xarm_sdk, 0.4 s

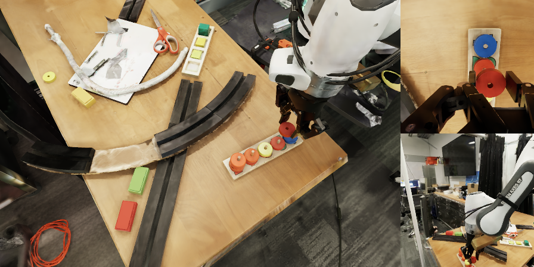R 441 175 92, 0 3 -100, 26 96 3, 36. Camera 800 242 635, -32 -33 -89, -71 70 0
arm.set_servo_cartesian([441.1, 175.5, 92.1, 178.6, -0.5, 164.7])
arm.set_gripper_position(378)

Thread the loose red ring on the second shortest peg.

arm.set_servo_cartesian([444.7, 177.0, 65.6, 180.0, -0.1, 163.6])
arm.set_gripper_position(1)
